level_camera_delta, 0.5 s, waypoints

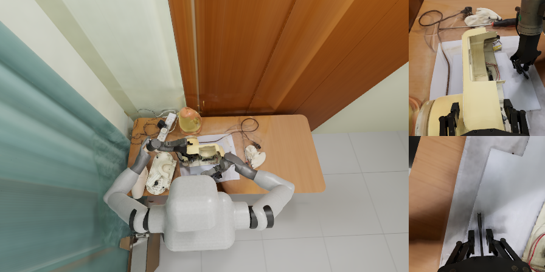R 72 1293 223, -24 96 -12, -45 0 89, 18. L -84 1140 356, 81 59 8, 10 0 -100, 69. Camera 1310, 0 93 37, 100 0 0

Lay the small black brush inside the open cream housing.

R503503502501500499482 L500500500500500500477
